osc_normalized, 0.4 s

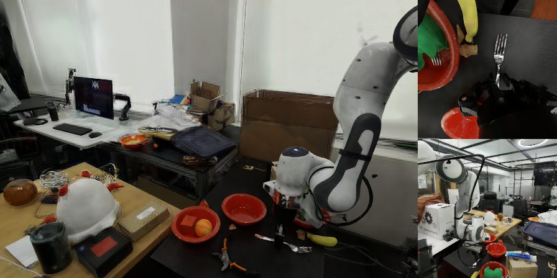R 512 38 14, 0 1 -100, -40 92 1, 35. Camera 273 594 611, 68 -63 -37, -67 -74 1

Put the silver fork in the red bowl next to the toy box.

[-0.006, -0.005, 0.011, 0.000, 0.000, 0.000, 0.19]
